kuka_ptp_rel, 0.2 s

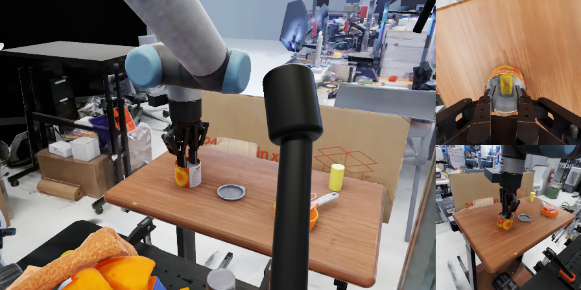R joints -176 -58 96 -128 -90 -74, 623 173 65, -1 0 -100, 98 -21 0, 26. Camera 3 -262 446, 79 45 -42, 49 -87 0

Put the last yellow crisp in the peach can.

PTP_REL {A1 0.24, A2 -3.61, A3 1.74, A4 1.68, A5 0.16, A6 -0.59}
